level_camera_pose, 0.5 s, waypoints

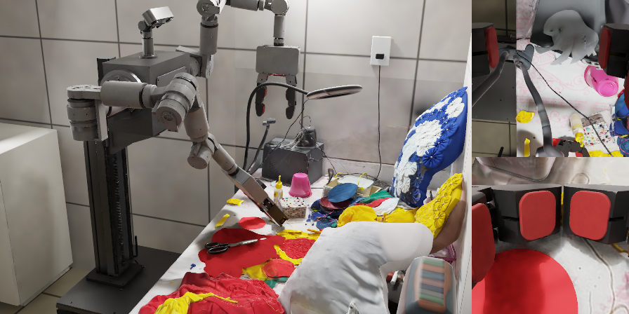R 158 885 1746, 57 78 26, 43 -1 -90, 1. L 168 601 2187, -2 100 -3, 95 1 -31, 106. Camera 890, 0 34 94, 100 0 0
R539721686557578526543499410001 L542650797498600497595501469106

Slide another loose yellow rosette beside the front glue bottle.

R538721688558578524540499408000
